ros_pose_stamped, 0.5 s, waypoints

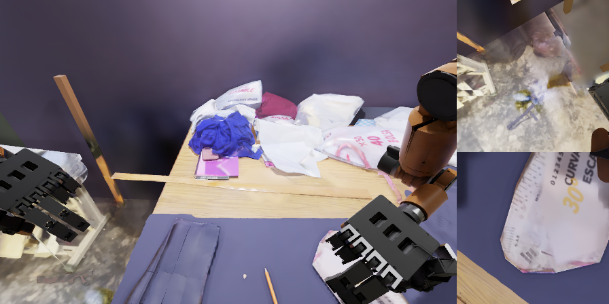R 273 -304 92, 0 -3 -100, -9 -100 3, 76, tips -94 -67 154, -121 -146 153, -98 -167 151, -37 -90 42, -19 -109 35. L 398 471 139, 2 11 -99, 22 -97 -11, 101, tips -97 62 158, -140 167 148, -116 190 146, -37 90 42, -18 109 35. Base. Camera 92 0 601, 80 0 -60, -1 -100 0
right_pose: {position: {x: 0.2728, y: -0.3043, z: 0.0916}, orientation: {x: 0.999, y: -0.046, z: -0.001, w: 0.013}}
right_gripper: {position: 0.0759}
right_thumb: {thumb_x: -0.0943, thumb_y: -0.0675, thumb_z: 0.1542}
right_index: {index_x: -0.1213, index_y: -0.1461, index_z: 0.1528}
right_middle: {middle_x: -0.0977, middle_y: -0.1666, middle_z: 0.1514}
right_ring: {ring_x: -0.0373, ring_y: -0.0903, ring_z: 0.0423}
right_little: {little_x: -0.0189, little_y: -0.1089, little_z: 0.0347}
left_pose: {position: {x: 0.3975, y: 0.4712, z: 0.1385}, orientation: {x: -0.992, y: -0.112, z: -0.014, w: 0.056}}
left_gripper: {position: 0.1013}
left_thumb: {thumb_x: -0.0974, thumb_y: 0.0624, thumb_z: 0.1583}
left_index: {index_x: -0.1396, index_y: 0.1673, index_z: 0.1476}
left_middle: {middle_x: -0.1162, middle_y: 0.1895, middle_z: 0.1459}
left_ring: {ring_x: -0.0369, ring_y: 0.0905, ring_z: 0.0423}
left_little: {little_x: -0.0185, little_y: 0.1090, little_z: 0.0347}
base: {forward: 0.0000, left: 0.0000, turn_left: 0.000}

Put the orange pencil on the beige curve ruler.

right_pose: {position: {x: 0.2944, y: -0.2091, z: 0.0918}, orientation: {x: 0.999, y: 0.022, z: -0.016, w: -0.025}}
right_gripper: {position: 0.0275}
right_thumb: {thumb_x: -0.0951, thumb_y: -0.0797, thumb_z: 0.1428}
right_index: {index_x: -0.0887, index_y: -0.1041, index_z: 0.1444}
right_middle: {middle_x: -0.0652, middle_y: -0.1218, middle_z: 0.1434}
right_ring: {ring_x: -0.0375, ring_y: -0.0905, ring_z: 0.0421}
right_little: {little_x: -0.0192, little_y: -0.1091, little_z: 0.0345}
left_pose: {position: {x: 0.3973, y: 0.4713, z: 0.1385}, orientation: {x: -0.992, y: -0.110, z: -0.012, w: 0.055}}
left_gripper: {position: 0.1004}
left_thumb: {thumb_x: -0.0977, thumb_y: 0.0619, thumb_z: 0.1586}
left_index: {index_x: -0.1397, index_y: 0.1673, index_z: 0.1471}
left_middle: {middle_x: -0.1163, middle_y: 0.1895, middle_z: 0.1458}
left_ring: {ring_x: -0.0371, ring_y: 0.0907, ring_z: 0.0423}
left_little: {little_x: -0.0182, little_y: 0.1089, little_z: 0.0353}
base: {forward: 0.0000, left: 0.0001, turn_left: 0.002}
